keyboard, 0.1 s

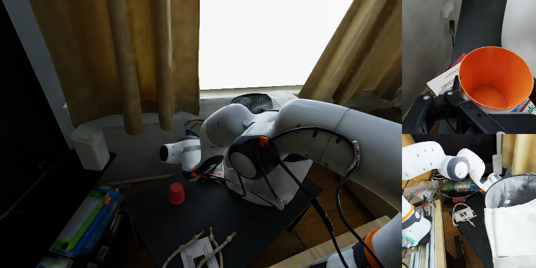R 99 752 765, 64 54 55, 66 0 -75, 78. Camera 859, 4 62 78, 100 -6 0

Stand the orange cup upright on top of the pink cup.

> a1 r3 x33
